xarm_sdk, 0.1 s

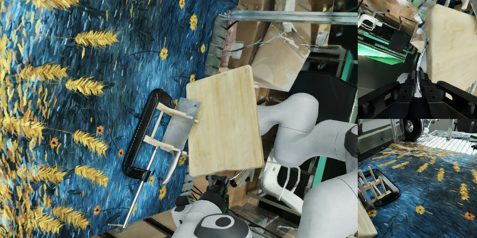R 270 179 267, -91 -32 -25, 39 -85 -35, 5. Camera 1067 -76 634, -81 11 -58, -59 -20 78
arm.set_servo_cartesian([270.2, 178.6, 266.7, -125.2, 64.3, 76.6])
arm.set_gripper_position(53)

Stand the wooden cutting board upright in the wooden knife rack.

arm.set_servo_cartesian([278.7, 216.5, 223.7, -123.2, 72.1, 76.1])
arm.set_gripper_position(0)
